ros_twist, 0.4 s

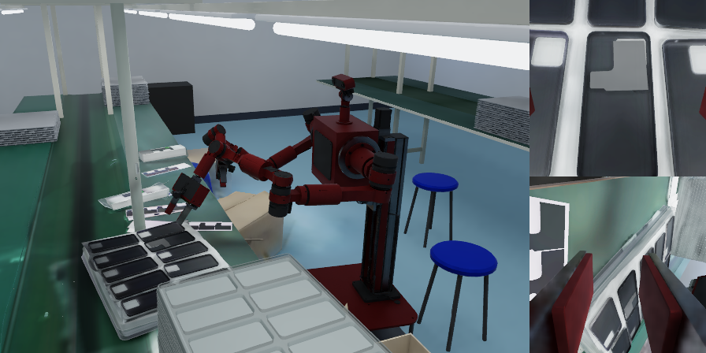R 561 19 172, 7 82 -56, -3 57 82, 25. L 770 270 153, 58 24 -78, 39 -92 0, 92. Base. Camera 771 1837 862, -20 -92 -34, -98 21 0

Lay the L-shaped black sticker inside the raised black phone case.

finished: true
